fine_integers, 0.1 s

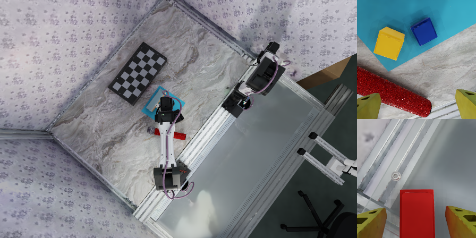R -59 -534 23, -46 -25 -85, -49 87 0, 60. L 202 56 101, -3 -9 -100, -36 -93 10, 75. Camera 113 105 1087, 7 -8 -99, -78 -63 0
-5858,-53441,2296,6566,-25158,1813,5964,20227,5637,10133,29941,-5593,-244,7488

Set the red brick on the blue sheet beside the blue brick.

-5800,-53371,1903,6667,-25212,1672,6014,18320,9144,11227,31068,960,-242,7516
